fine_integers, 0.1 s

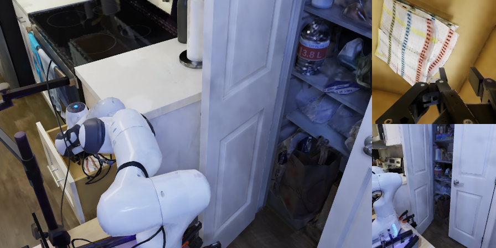R 781 -41 -312, 21 2 -98, -26 97 -3, 36. Camera -499 248 877, 65 -43 -63, -55 -83 0
78134,-4097,-31195,-3831,29052,-92,3559

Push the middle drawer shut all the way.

76619,-3852,-27573,-4232,28592,205,3475
